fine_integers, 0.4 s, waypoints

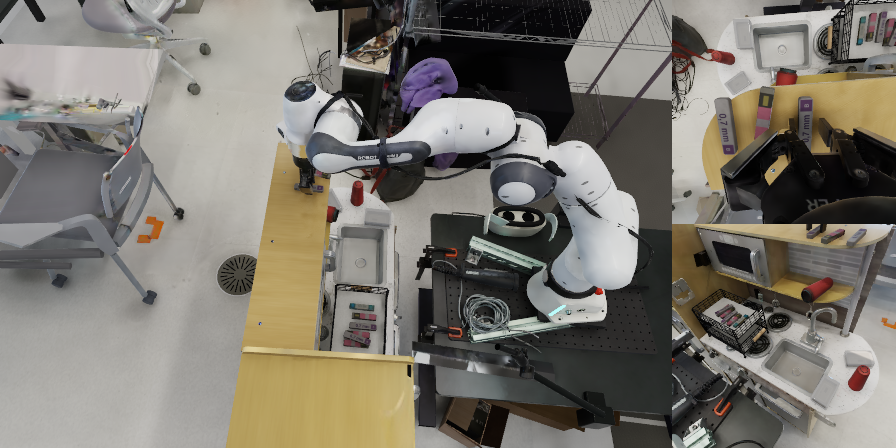R 734 -130 439, -2 2 -100, 1 100 2, 37. Camera 572 594 1469, 6 -51 -86, -99 -12 0
73388,-13004,43870,-142,-31196,-246,3664

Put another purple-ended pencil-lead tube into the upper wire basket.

73610,-13184,43630,-27,-31412,-102,3614
